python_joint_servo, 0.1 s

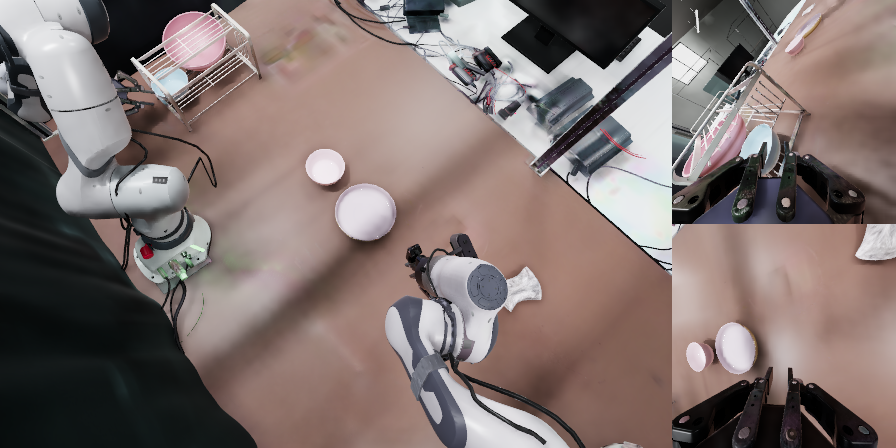R joints 50 22 2 -114 12 152 56, 405 21 148, 7 30 -95, -25 -92 -31, 26. L joints 52 34 42 -124 -66 88 -150, 170 946 94, 78 -37 -50, -62 -44 -65, 31. Camera 139 4 1053, 21 24 -95, 76 -64 0
right.servo_j([0.876, 0.379, 0.029, -1.995, 0.206, 2.648, 0.971])
right.gripper.move(0.026)
left.servo_j([0.913, 0.590, 0.737, -2.158, -1.152, 1.537, -2.624])
left.gripper.move(0.031)

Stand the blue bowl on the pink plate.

left.servo_j([0.894, 0.593, 0.721, -2.177, -1.187, 1.559, -2.618])
